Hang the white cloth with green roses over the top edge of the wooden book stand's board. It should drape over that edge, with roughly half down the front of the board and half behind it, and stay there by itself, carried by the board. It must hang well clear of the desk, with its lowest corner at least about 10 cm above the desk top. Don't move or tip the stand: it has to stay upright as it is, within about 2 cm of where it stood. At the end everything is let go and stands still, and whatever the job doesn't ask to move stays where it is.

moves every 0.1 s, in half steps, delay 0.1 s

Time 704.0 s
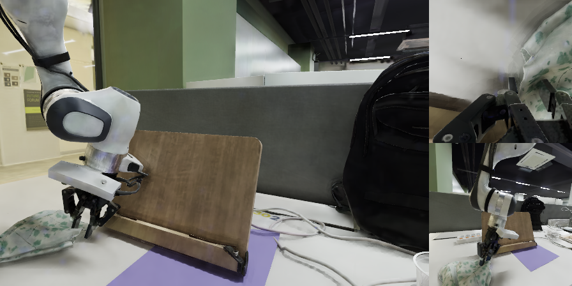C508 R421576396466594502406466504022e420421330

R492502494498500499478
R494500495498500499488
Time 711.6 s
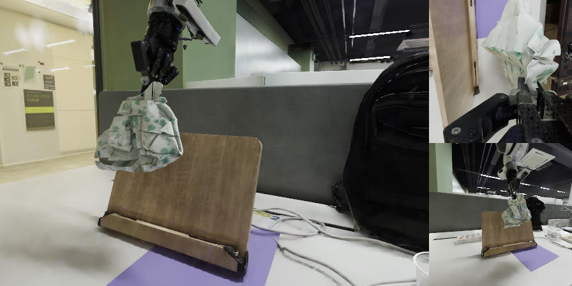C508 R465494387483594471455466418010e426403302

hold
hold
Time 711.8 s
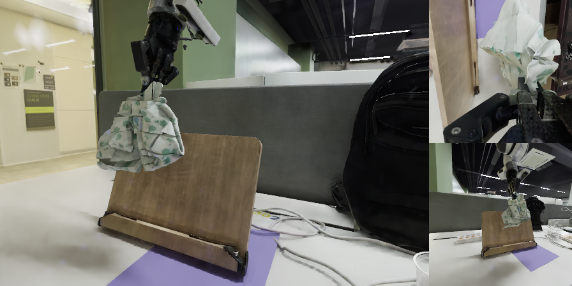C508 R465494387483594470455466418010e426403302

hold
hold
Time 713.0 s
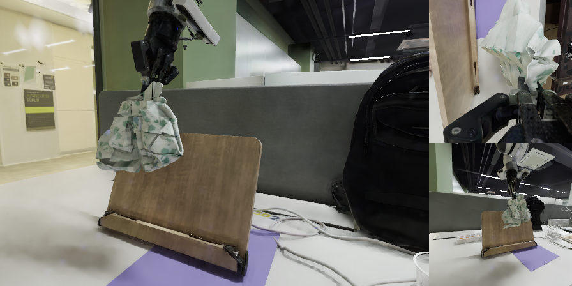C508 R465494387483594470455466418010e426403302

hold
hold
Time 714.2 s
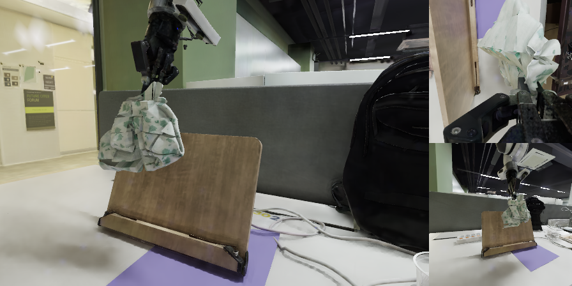C508 R465494387483594471455466418010e426403302

hold
hold
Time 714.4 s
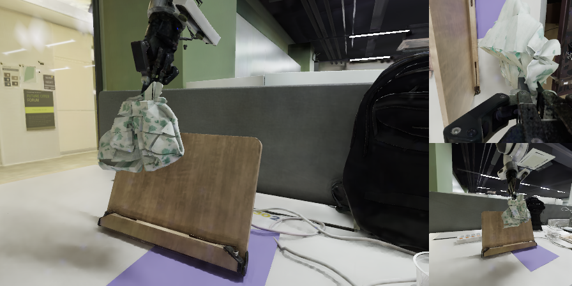C508 R465494387483594471455466418010e426403302

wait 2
R508502512
R515502526
R530504551503498497491
R545506574
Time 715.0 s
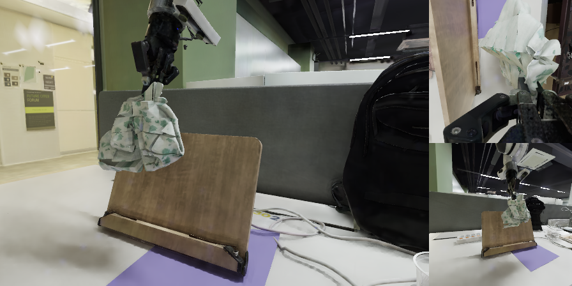C508 R465494388483594471454467417010e426403303

R559510595505498497491
R568512609
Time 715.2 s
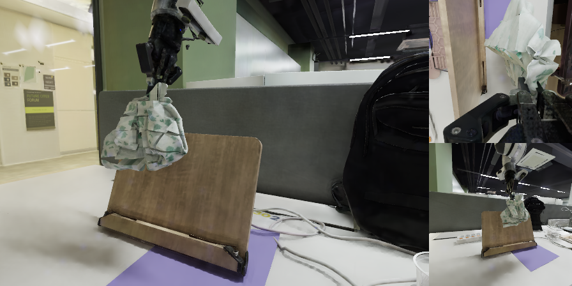C508 R467494392485595473454469417010e427405306

R570516610504496501491
R567520607
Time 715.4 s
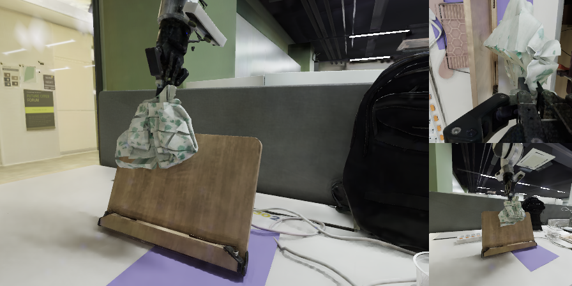C508 R471495399487596475453471417010e429408311

R560526597499494504491
R554528589498494506491
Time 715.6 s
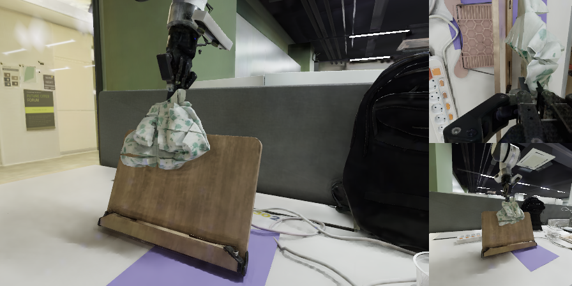C508 R476496407488596476452474416010e431412318

R546532580496494507491
R541534573496494507491
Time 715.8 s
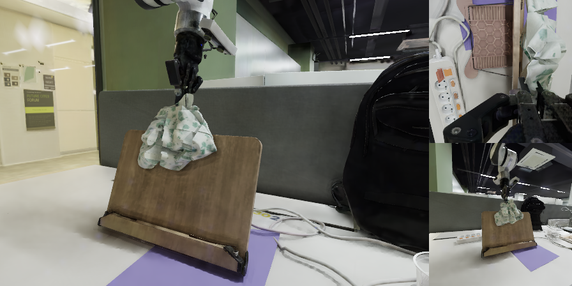C508 R480499413489597476452474416010e433418324

R537536565496494507491
R535540558496494507491
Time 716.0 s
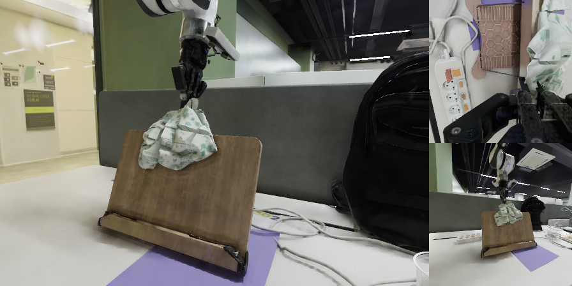C508 R482501418489596476452474416010e436423329

R530542548498494509491
R525544542498494509491
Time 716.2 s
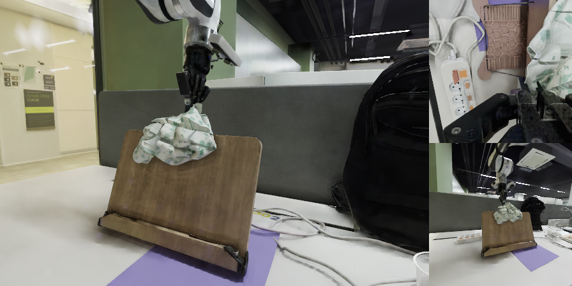C508 R485505423489596475452473416010e439430333

R520546532498496509491
R516548524498496509491
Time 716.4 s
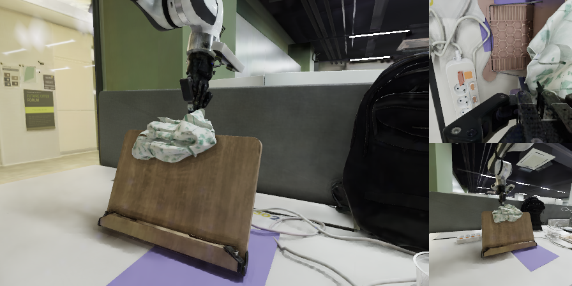C508 R486508424489596475452473416010e440434336

R511548515499496507491
R505548507499496507491
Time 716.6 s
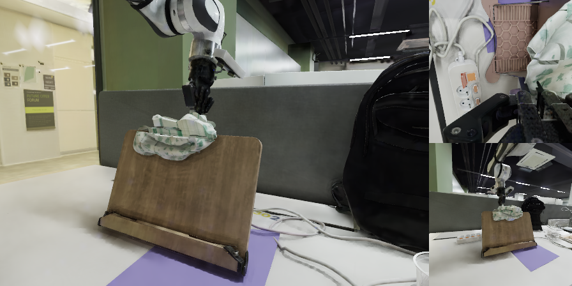C508 R487513426489596474452472417010e441438338

R500542500501496508491
R498538499502496507491
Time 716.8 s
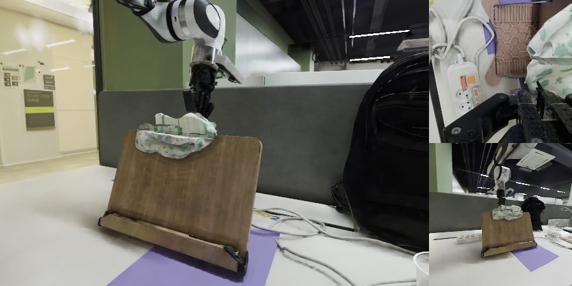C508 R487516426488596473453471417010e442440339

R498530496505496507491
R497526495502496507491
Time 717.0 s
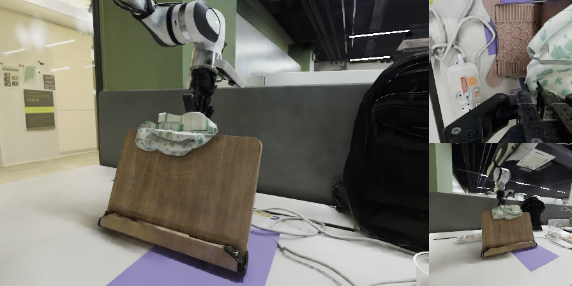C508 R487518426488596473453471417010e442440339

R495516493502496507491
R495508493502496507491
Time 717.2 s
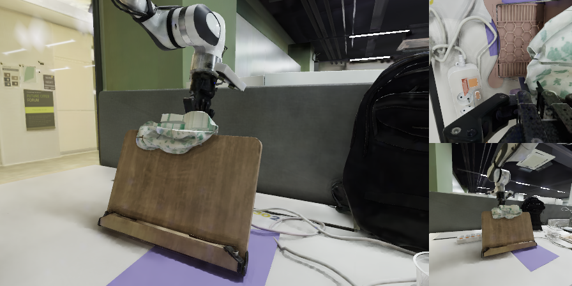C508 R487520426488596473452471417010e442440339

R497504495502496507491
R497502495502496507491
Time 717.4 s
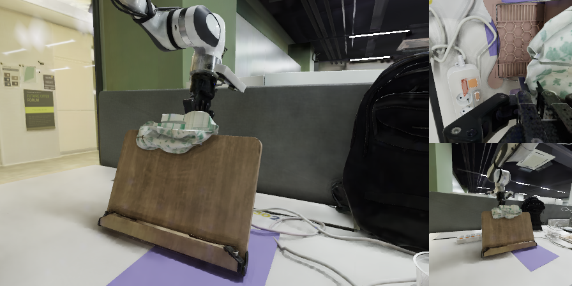C508 R487520426488596473452471417010e442440339

R497502495502496507491
R497502495502496507491
